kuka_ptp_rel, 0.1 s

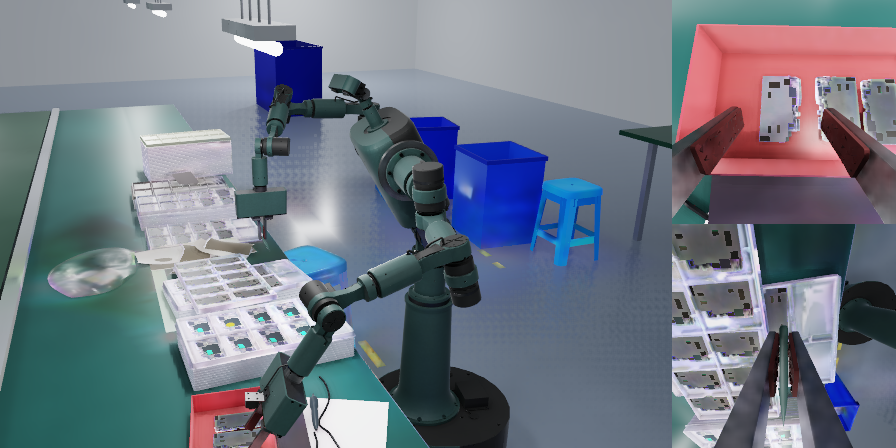R joints 33 103 154 68 104 -67 -21, 584 -36 156, 0 0 -100, -99 -15 0, 6. L joints -22 6 9 -70 -105 44 19, 642 817 79, 54 1 -84, 3 -100 1, 60. Base. Head 11 62. Camera 637 1837 871, -14 -93 -34, -99 15 0

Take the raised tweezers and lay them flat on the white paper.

R: GRIP(0.0)
L: PTP_REL {A1 -0.33, A2 2.34, A3 -0.33, A4 -1.22, A5 0.43, A6 0.29, A7 -0.93}
SET_base({forward 0.0, left 0.0, turn_left 0.08})
